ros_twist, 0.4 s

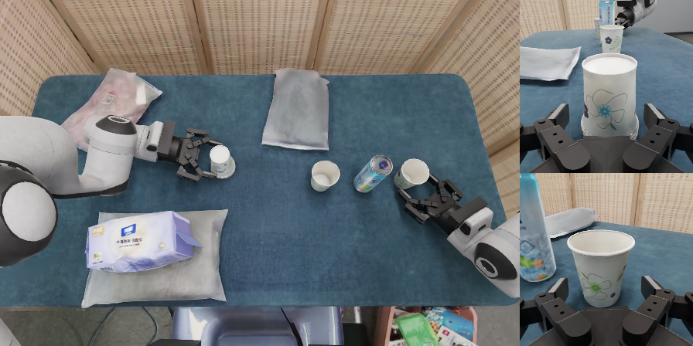R 521 -425 34, 82 50 -29, 53 -85 2, 85. L 570 123 37, -9 -94 -33, -100 10 -2, 85. Camera 230 3 851, 35 0 -94, 3 -100 1

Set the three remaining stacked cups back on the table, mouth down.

right_twist: {linear: {x: -0.013, y: -0.010, z: 0.143}, angular: {x: -0.47, y: -0.28, z: 0.16}}
right_gripper: {position: 0.085}
left_twist: {linear: {x: 0.001, y: 0.005, z: 0.172}, angular: {x: 0.00, y: 0.00, z: 0.00}}
left_gripper: {position: 0.085}
